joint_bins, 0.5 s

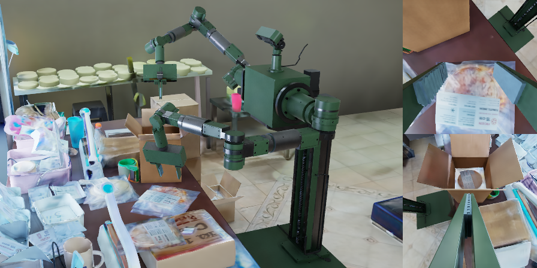R joints 52 44 -48 -101 152 51 -51, 425 -287 317, 18 62 -77, 96 -28 0, 0. L joints -3 79 3 -73 -117 79 69, 492 76 95, -26 -33 -91, -78 62 -1, 71. Camera 946 1676 868, -32 -88 -34, -94 34 0

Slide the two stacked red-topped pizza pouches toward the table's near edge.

128 128 128 128 128 128 128 0 135 131 131 127 131 122 128 208
